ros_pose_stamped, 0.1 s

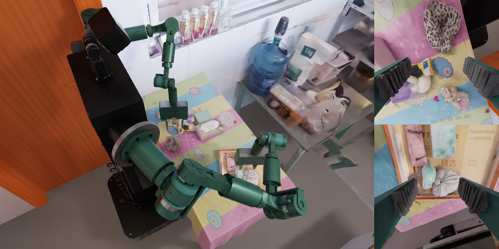R 437 -315 125, 3 6 -100, 90 -44 0, 62. L 234 95 95, -6 -14 -99, -91 41 0, 79. Camera -75 -649 1230, 27 52 -81, 89 -46 0
right_pose: {position: {x: 0.4371, y: -0.3147, z: 0.1245}, orientation: {x: -0.847, y: -0.530, z: -0.028, w: 0.015}}
right_gripper: {position: 0.0617}
left_pose: {position: {x: 0.2341, y: 0.0949, z: 0.0947}, orientation: {x: 0.541, y: -0.837, z: 0.043, w: 0.066}}
left_gripper: {position: 0.0792}

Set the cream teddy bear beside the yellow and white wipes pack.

right_pose: {position: {x: 0.4367, y: -0.3188, z: 0.1225}, orientation: {x: -0.849, y: -0.528, z: -0.027, w: 0.014}}
right_gripper: {position: 0.0622}
left_pose: {position: {x: 0.2428, y: 0.1004, z: 0.0939}, orientation: {x: 0.603, y: -0.795, z: 0.035, w: 0.061}}
left_gripper: {position: 0.0800}
